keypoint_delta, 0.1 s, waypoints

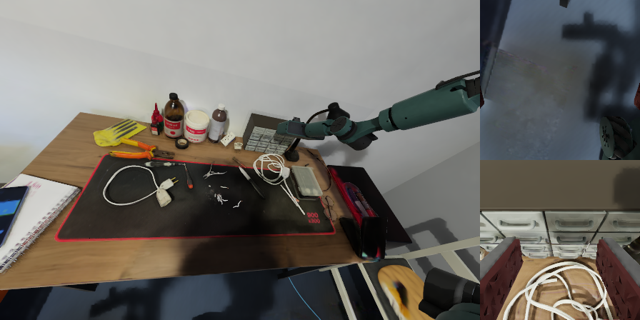R 307 376 550, -7 70 71, 100 1 8, 41. L -397 887 -161, -11 96 27, 92 0 40, 86. Base. Head -28 52. Camera 558, 20 72 67, 96 -27 0

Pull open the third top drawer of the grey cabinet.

R500500500496500500504500500 L500500500500500500500499500 B500500501 E501500
